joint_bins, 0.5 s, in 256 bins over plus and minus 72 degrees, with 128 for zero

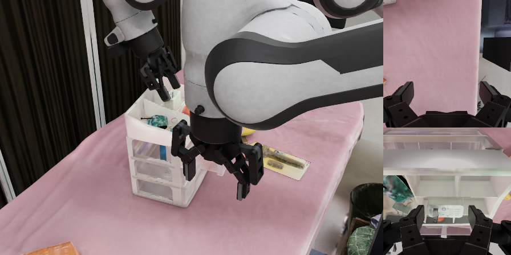R joints 2 47 25 -56 -12 74 -32, 616 -61 255, -43 -7 -90, 17 -98 0, 58. L joints -1 -40 0 -153 -1 113 45, 332 246 309, -1 -1 -100, -100 1 1, 85. Camera 114 689 760, 42 -71 -57, -87 -50 -1

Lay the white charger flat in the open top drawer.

127 127 128 124 128 131 128 173 128 128 128 128 128 128 128 255
